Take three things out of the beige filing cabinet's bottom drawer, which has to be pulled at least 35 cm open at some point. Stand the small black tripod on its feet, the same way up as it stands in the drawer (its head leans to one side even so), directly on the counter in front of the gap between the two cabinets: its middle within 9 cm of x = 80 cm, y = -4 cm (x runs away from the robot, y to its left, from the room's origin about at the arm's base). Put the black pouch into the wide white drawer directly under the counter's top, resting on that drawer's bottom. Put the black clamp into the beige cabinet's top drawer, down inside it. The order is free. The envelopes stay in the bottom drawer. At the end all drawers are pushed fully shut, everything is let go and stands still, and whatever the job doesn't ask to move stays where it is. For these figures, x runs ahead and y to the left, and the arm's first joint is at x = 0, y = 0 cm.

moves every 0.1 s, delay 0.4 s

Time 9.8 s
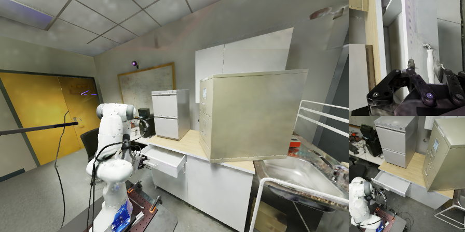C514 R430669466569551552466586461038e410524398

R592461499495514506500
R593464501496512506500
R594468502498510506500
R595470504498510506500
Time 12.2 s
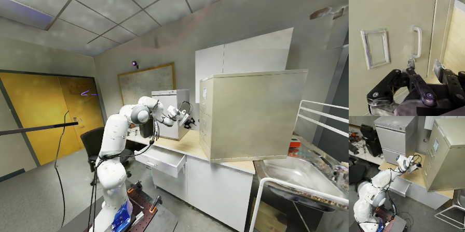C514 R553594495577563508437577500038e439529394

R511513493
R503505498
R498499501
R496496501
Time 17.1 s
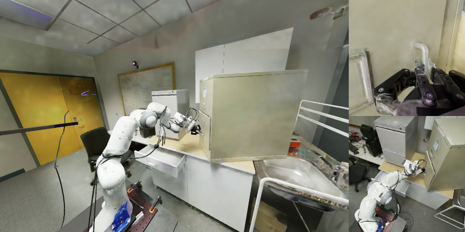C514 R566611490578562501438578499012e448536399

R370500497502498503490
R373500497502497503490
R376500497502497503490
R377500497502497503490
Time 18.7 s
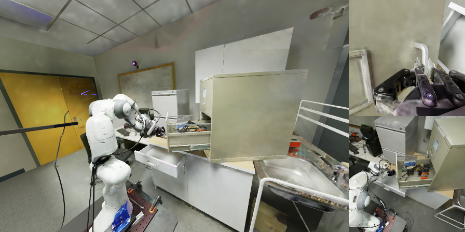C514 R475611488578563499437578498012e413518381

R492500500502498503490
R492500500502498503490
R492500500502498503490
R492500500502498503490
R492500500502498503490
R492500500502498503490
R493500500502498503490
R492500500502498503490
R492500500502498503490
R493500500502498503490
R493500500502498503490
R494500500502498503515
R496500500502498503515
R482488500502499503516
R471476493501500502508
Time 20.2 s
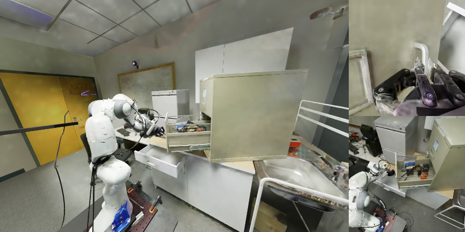C514 R474611488578563499437578498012e413518381

R457457489504507504500
R447441483507513506500
R454424480512521509509
R464414478517526511509
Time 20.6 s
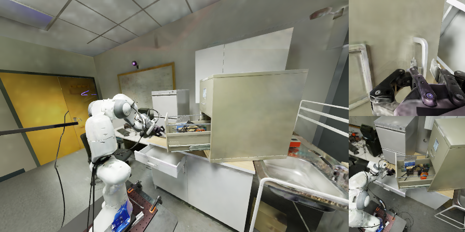C514 R472611491577564502436577499028e412518381

R483411479520529514513
R496412480521531515506
R511416482522532517511
R522421485522533518506
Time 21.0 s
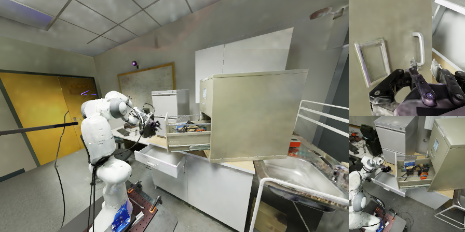C514 R460594492573568501432572515034e409516376

R538432489521534518511
R549442493520535518506
R562464500517535516511
R571483506514535515506
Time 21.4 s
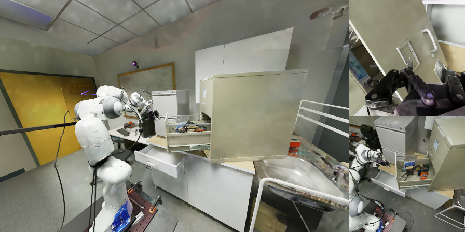C514 R461566489563578499433555550047e407516371

R574509509512535514511
R574526511510535513506
R568543510509534513511
R562552509507533514506
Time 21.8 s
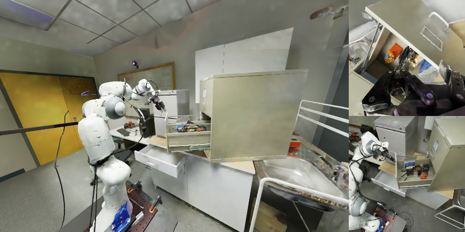C514 R478546486552585499450532580059e412517375

R556559507509531514507
R552562505511530514500
R532543503509521511500
R513523503506512508500
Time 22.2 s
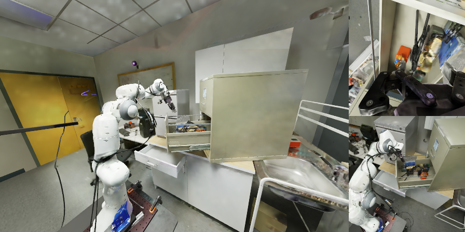C514 R504553487543590493479518596071e424522388

R495505503504505505500
R486496504503502504500
R484495502503501504500
R484497501502501504500
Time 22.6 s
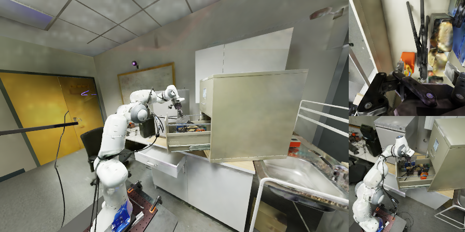C514 R522571488532594490504510599076e435528396

R487499498501500503500
R490499496
R493500494
R495501494
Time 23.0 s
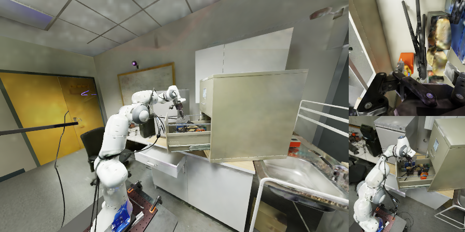C514 R523571490530595492506507600076e436529398

R497502495
R499503496
R500502498
hold
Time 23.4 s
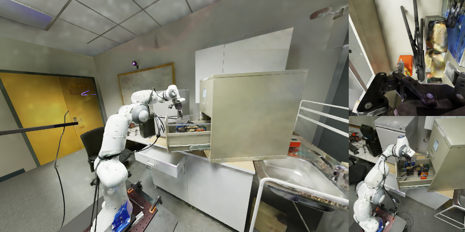C514 R520570490528596493506506600076e436529397

hold
R502499501
R502499501
R502500501
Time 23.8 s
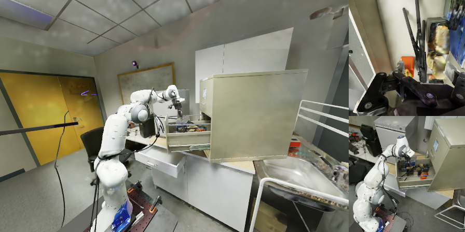C514 R519571489528596492506507600076e435528396

R502500501
R502500502
R501500502
hold
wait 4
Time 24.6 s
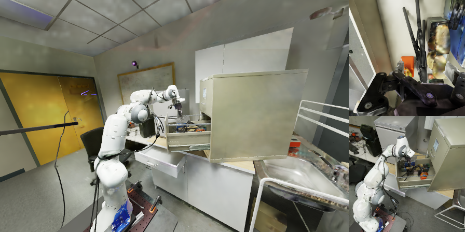C514 R520571489528596492506506600076e435528396

R508512500499501497500
R514525500498501494500
R518533499498501493500
R519537497497501493500
R517534495498501495500
R515530493498501496500
R515528493498501497500
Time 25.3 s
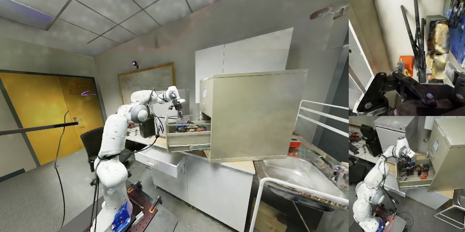C514 R522574490530595493507506600076e435528396

R515527493
R512518495
R509510496
R507503498
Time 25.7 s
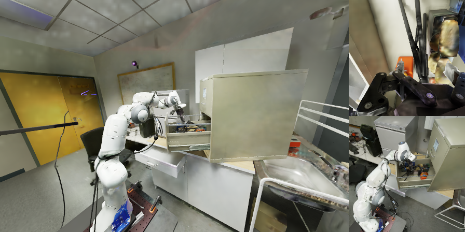C514 R526585489532594492507506600076e436528395

R506499499
R506498499499500498460
R506498499499500498460
R505499499499500498460
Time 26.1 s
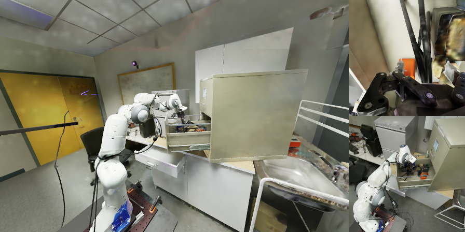C514 R527591488532594491508507599076e437528395

R504499500499500498460
R502500501500500499460
R500500501500500500460
R499501501500500500460
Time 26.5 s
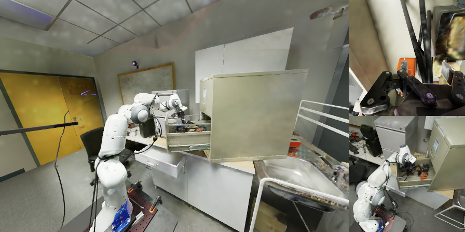C514 R528591488533594491508507599059e437528395

R500501501500500500461
R500501501500500500461
hold
hold
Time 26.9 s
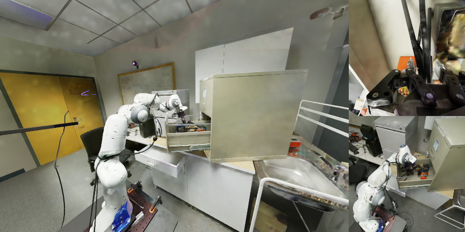C514 R529591487535593490508507599040e437528395

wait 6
R500486500
R501471500500500499490
R502456499
R503443497500500498490
R503433494499497497490
R503428493499495496490
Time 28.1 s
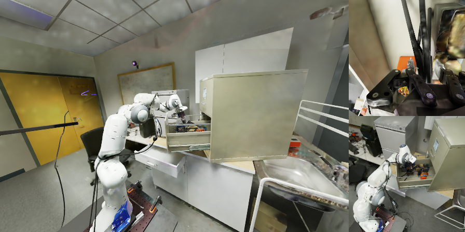C514 R529590488535593491508507599040e436528395

R502423491499492496490
R500420490499490495490
R498418488499488494490
R495417488499487494490
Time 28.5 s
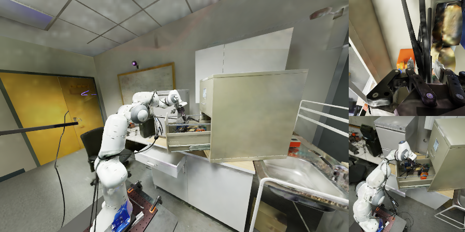C514 R530577488538592492508506599040e436528395

R492418487499486493490
R491418487499485493490
R489419486498484492490
R488420486498484491490
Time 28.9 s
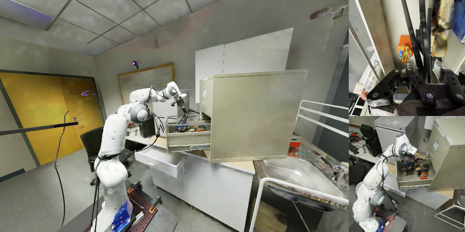C514 R532557487544590496501504600040e435528395

R486421486498482491490
R484422486498480490490
R473431485492467493490
R463440485485455496490
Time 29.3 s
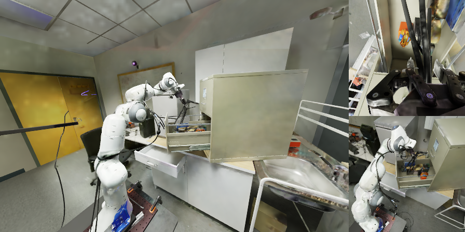C514 R530535485551586503489504599040e434526394

R441456487481447498490
R425467490481444499490
R412478497484449501490
R404487499485456502490
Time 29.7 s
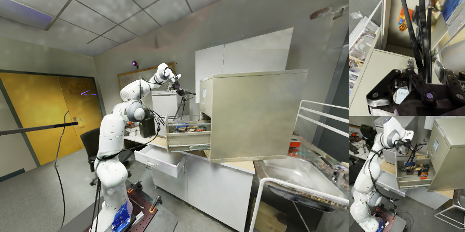C514 R526514483557581513467509594040e431525392

R402496507488466506490
R404502514490473509490
R409511524494480511490
R415515531497484513490
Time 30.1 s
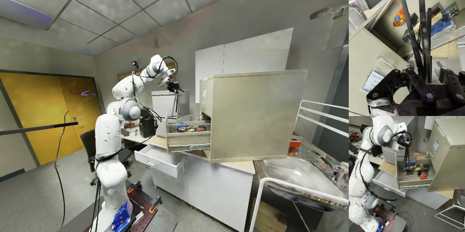C514 R507505484548584526427522564040e426522387

R423525537500486512490
R429533539502486511490
R437543541504485508490
R442550541504484505490
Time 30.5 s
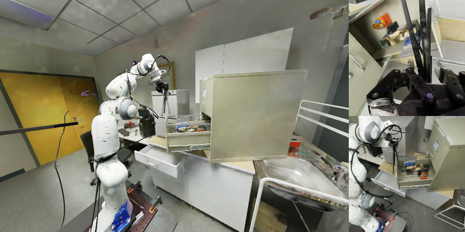C514 R479507490535589528412521542040e421520386

R449555539504481502490
R453558537503479499490
R461559539502476498490
R468559542501475497490
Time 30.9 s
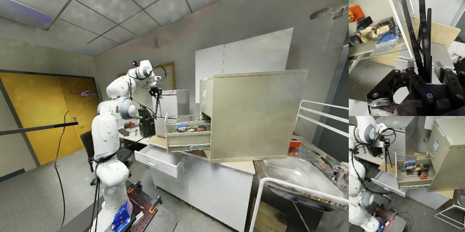C514 R459517505520592534405510529040e419520387

R474558547500473498490
R478557554499472499490
R483557558499471500490
R486557562499471500490
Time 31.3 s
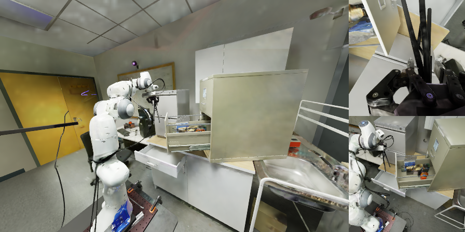C514 R446536521513591539401509511040e416519386

R490557562499472500490e517536559
R492557561499473500490e516543563
R494559557499474500490
R494561553500475502490
